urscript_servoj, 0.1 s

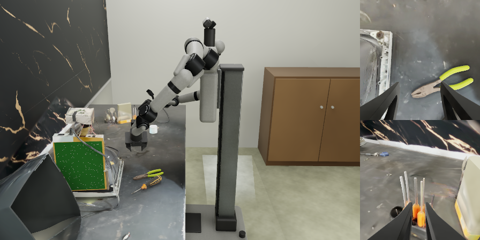R joints 32 33 21 -105 27 -12 -47, 468 -299 118, 84 53 -14, 54 -84 -1, 15. L joints -39 82 -67 -85 20 -18 -47, 378 383 141, 11 -45 -88, -98 -20 -1, 49. Torso joints 705. Base. Camera 95 1886 842, 5 -94 -34, -100 -5 0
servoj([0.5581, 0.5736, 0.3587, -1.8248, 0.4682, -0.2034, -0.8281]) # right
rq_move(213) # right
servoj([-0.6855, 1.4329, -1.1633, -1.4885, 0.3512, -0.3130, -0.8241]) # left
rq_move(117) # left
set_torso([0.705])
set_base([0.000, 0.000, 0.0000])

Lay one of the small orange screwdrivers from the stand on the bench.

rq_move(214) # right
servoj([-0.6928, 1.4832, -1.1986, -1.5523, 0.4650, -0.2631, -0.7414]) # left
rq_move(114) # left
set_base([0.000, 0.000, -0.0004])
